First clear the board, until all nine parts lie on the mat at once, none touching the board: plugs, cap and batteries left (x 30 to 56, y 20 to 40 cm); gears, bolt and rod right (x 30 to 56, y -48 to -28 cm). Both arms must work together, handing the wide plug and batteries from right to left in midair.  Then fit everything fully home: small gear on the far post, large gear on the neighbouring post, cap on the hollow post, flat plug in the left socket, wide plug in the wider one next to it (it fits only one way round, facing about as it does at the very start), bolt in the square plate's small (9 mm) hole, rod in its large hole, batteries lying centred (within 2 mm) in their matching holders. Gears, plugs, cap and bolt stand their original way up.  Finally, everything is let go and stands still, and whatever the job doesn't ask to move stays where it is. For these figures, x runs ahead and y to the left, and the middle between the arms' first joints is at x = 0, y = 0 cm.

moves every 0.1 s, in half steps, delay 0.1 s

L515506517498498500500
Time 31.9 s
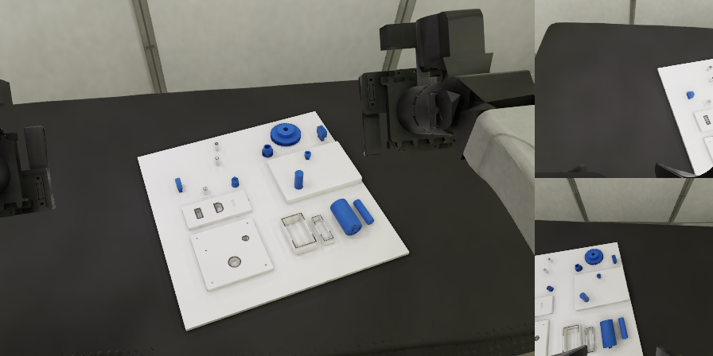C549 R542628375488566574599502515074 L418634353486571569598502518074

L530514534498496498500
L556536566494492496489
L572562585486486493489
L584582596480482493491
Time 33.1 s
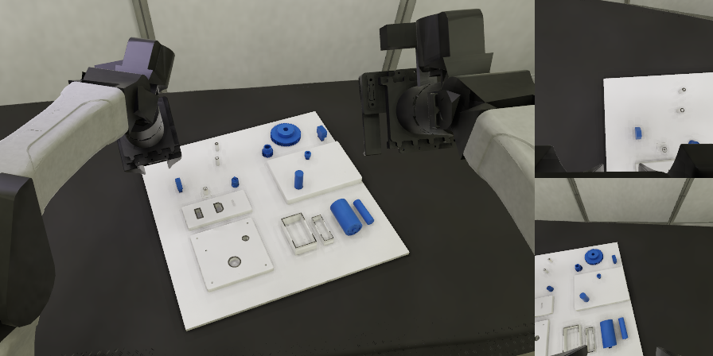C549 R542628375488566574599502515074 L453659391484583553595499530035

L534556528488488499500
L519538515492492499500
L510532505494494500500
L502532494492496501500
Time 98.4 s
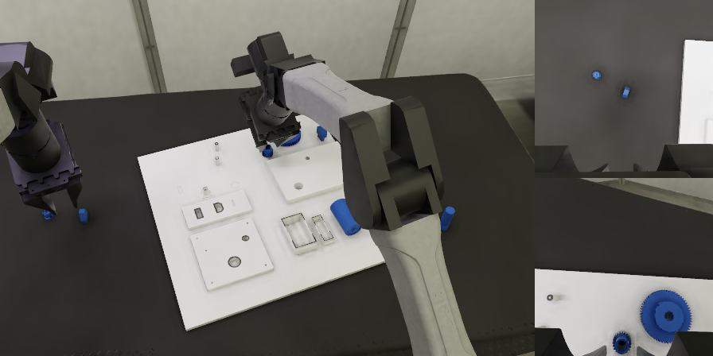C549 R498675421477583551592500540032 L423650364485594531591501542026

R493514512
R495508510
R495500508
R495494508
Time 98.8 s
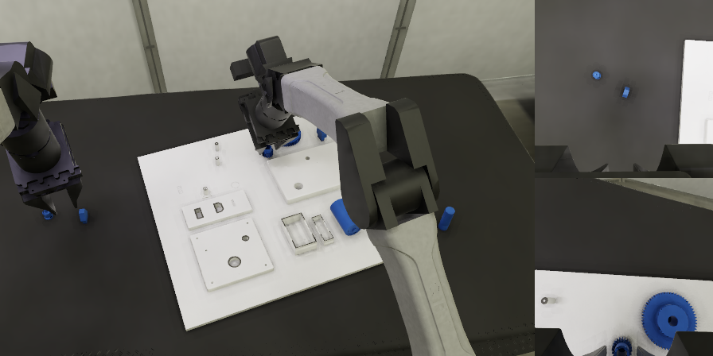C549 R497678422478583551592500540032 L423650364485594531591501542026

R496494506
R496496506
R498498502
hold
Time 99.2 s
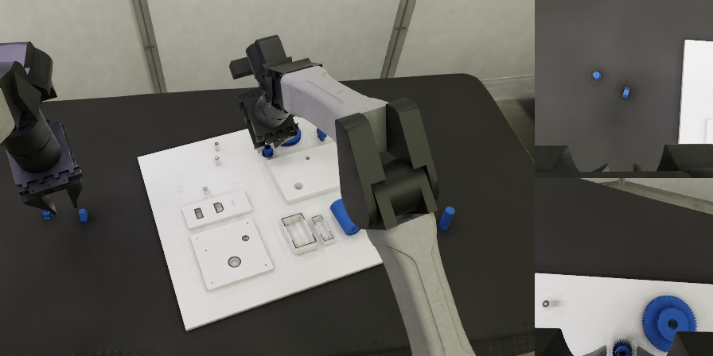C549 R497677423477582552592500540032 L423650364485594531591501542026

hold
hold
hold
R502500498500500500468
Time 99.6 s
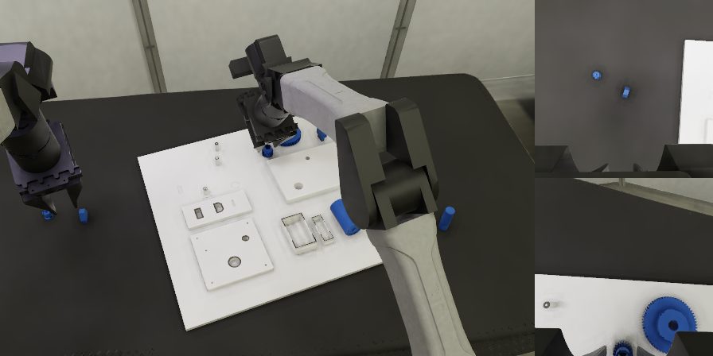C549 R497677423477582552592500540032 L423650364485594531591501542026

R502500498500500500468
R502500498498500500484
R502502496498500500489
R502500498498500500489
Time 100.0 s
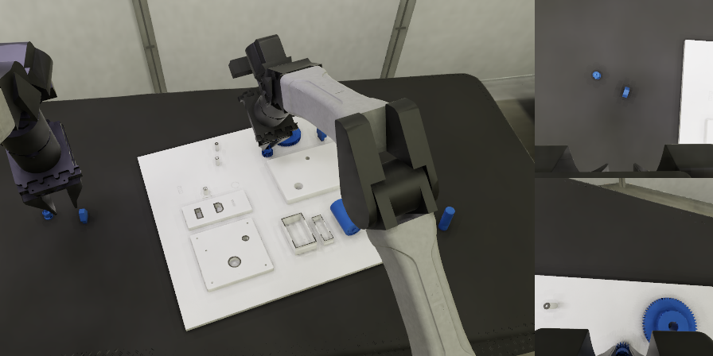C549 R497677423477582553592500540012 L423650364485594531591501542026

R502500498498500500489
hold
hold
hold
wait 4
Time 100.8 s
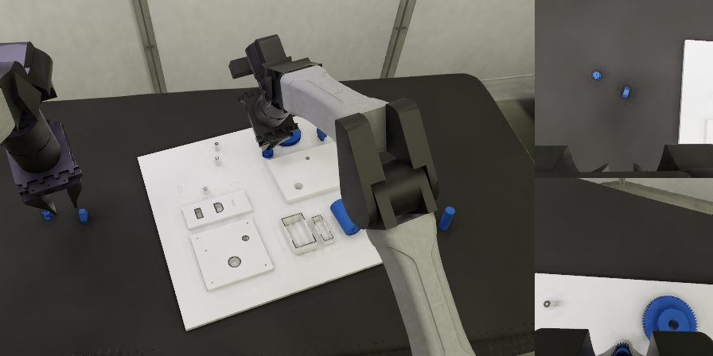C549 R497677422477582552592500540012 L423650364485594531591501542026

hold
R498460506508500503490
R497420508514500507490
R514372507520504507490
R526324506523508510490
R577340489520518507490
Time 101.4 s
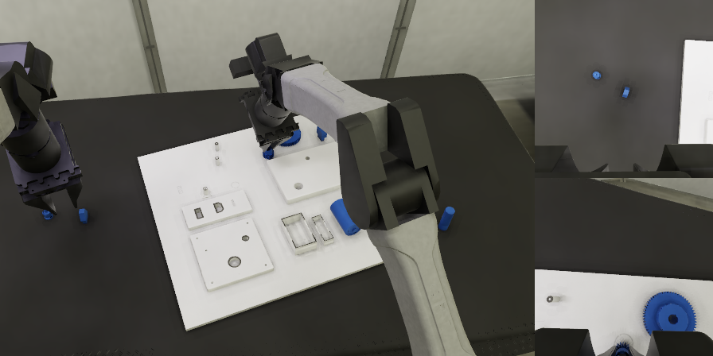C549 R497674421477583550591501540012 L423650364485594531591501542026

R630380477514528505490
R675446460504536500490
R686502454498540498490
R676540448494538498490
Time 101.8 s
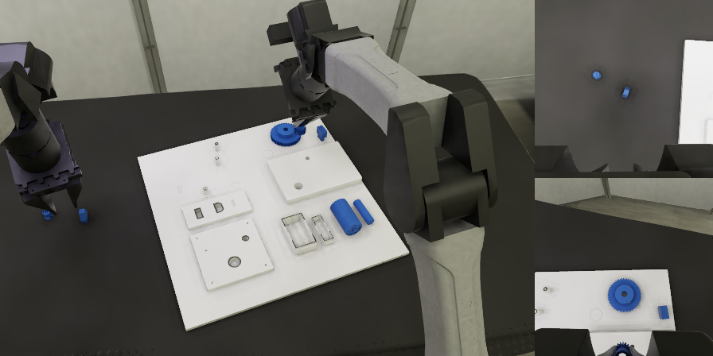C549 R516658417481579558596501529012 L423650364485594531591501542026

R664546443494536498490
R638542451498532498490
R613540462502526498490
R574530473506518498490
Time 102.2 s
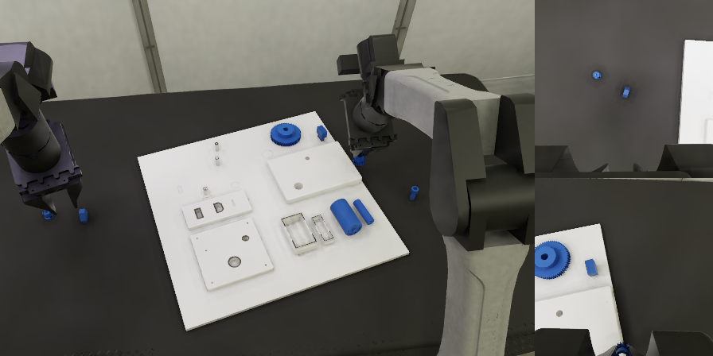C549 R541670410493583555599501511012 L423650364485594531591501542026

R552524477504512498490
R533510482504508498490
R525500490506506498490
R521502491506506498490
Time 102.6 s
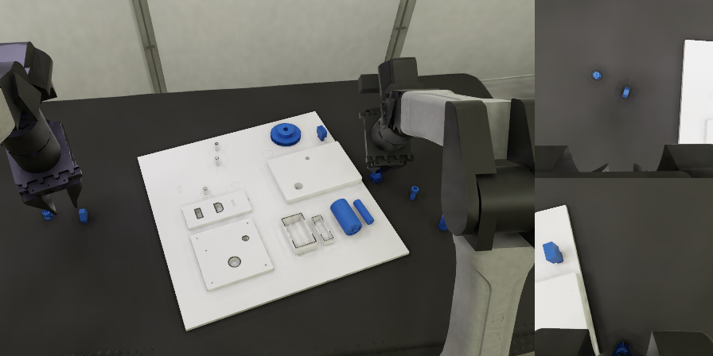C549 R548677407496583555600501506012 L423650364485594531591501542026

R517506491506504498490
R515500491504504498490
R515498489
R515498487
